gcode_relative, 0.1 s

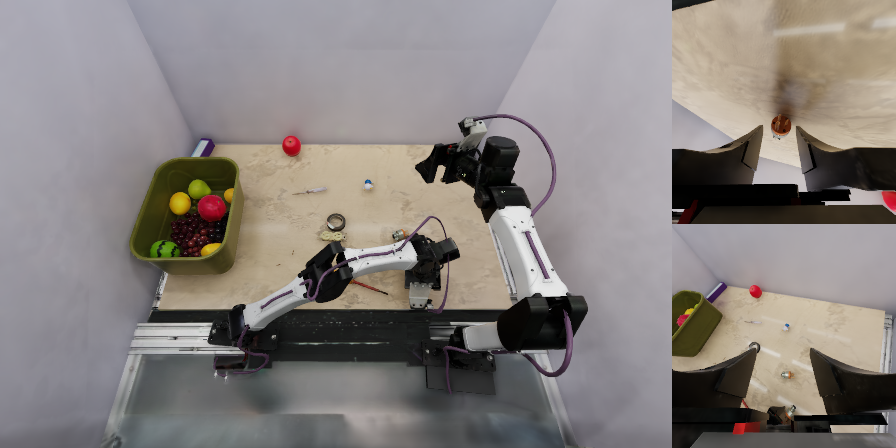R 425 -181 330, 80 51 -31, 47 -86 -21, 86. L 255 -220 28, 11 -27 -96, 4 96 -26, 48. Camera -163 31 953, 51 4 -86, 9 -100 1

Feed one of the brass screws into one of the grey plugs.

T2 G91 G1 X0.0 Y0.0 Z0.0 A0.0 B0.0 C0.0 S48.3
